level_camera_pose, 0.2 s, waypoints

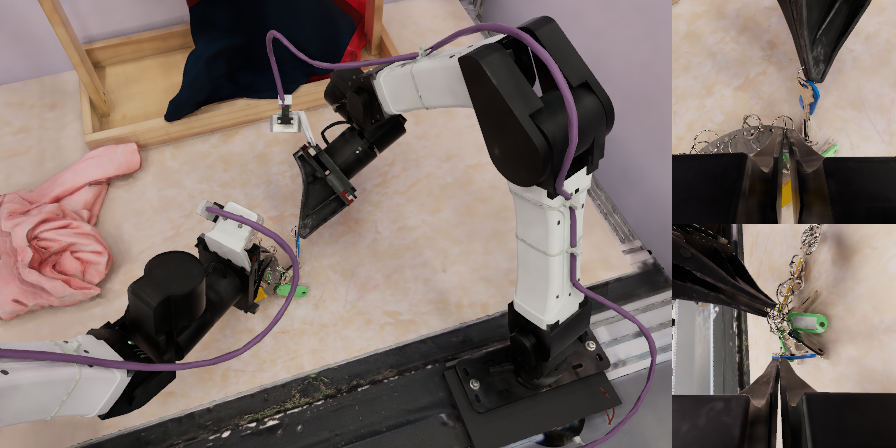R -51 637 384, -76 36 -53, -11 74 66, 2. L -105 639 338, 47 29 83, 87 1 -50, 6. Camera 724, -1 85 52, 100 1 0
R487659346424536447489574566002 L474660334547529583587501450006

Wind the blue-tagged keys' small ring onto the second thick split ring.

R485659343422530444486578561000 L474660334547529583587501451000
